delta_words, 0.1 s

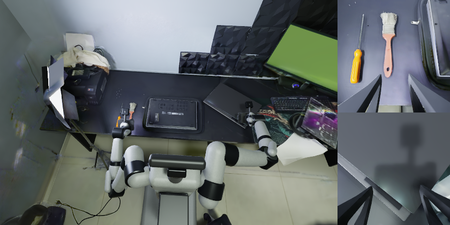R 542 1110 644, 2 83 56, 100 -3 1, 73. L -256 1094 593, 4 72 70, 100 0 -5, 40. Camera 1191, 1 85 52, 100 -1 0

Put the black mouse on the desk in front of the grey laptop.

R right 29 up 2 near 25 tipnear 4 ccw 3 tipright 2 open 9 L right 0 tipaway 0 open 1
